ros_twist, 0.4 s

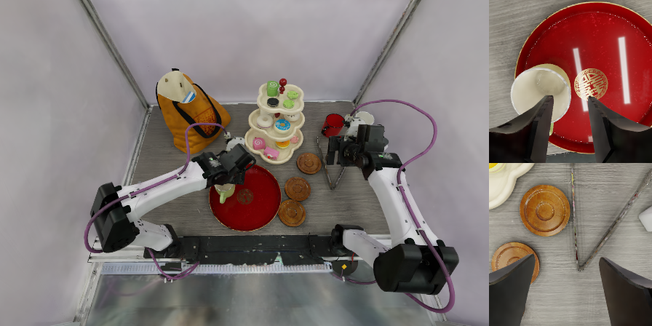R 289 -317 180, 69 1 -73, 1 -100 -1, 71. L 234 70 154, 58 -10 -80, -17 -98 0, 40. Camera -116 16 854, 50 2 -87, -1 -100 -2

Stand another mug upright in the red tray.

right_twist: {linear: {x: 0.120, y: -0.058, z: -0.036}, angular: {x: 0.02, y: 0.13, z: -0.43}}
right_gripper: {position: 0.062}
left_twist: {linear: {x: -0.010, y: 0.137, z: 0.046}, angular: {x: -0.06, y: -0.20, z: -0.19}}
left_gripper: {position: 0.054}
